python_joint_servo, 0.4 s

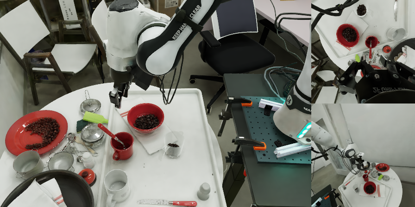R joints 1 21 -1 -123 -4 152 21, 603 -7 294, 13 -5 -99, 29 96 -1, 50. Camera 461 573 875, 3 -70 -71, -100 -5 0
arm.servo_j([0.018, 0.372, -0.020, -2.149, -0.077, 2.651, 0.365])
arm.gripper.move(0.050)

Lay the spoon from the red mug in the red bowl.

arm.servo_j([0.071, 0.568, -0.067, -2.012, -0.103, 2.750, 0.482])
